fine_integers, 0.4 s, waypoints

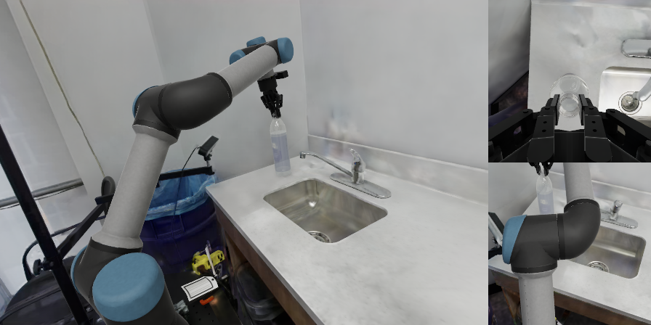R 675 416 287, 18 0 -98, 0 -100 0, 23. Camera 71 -441 452, 41 85 -33, 86 -48 -16
67464,41619,28695,31280,46,2786,2288

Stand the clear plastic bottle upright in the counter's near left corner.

67454,41616,29269,31279,46,2783,2117
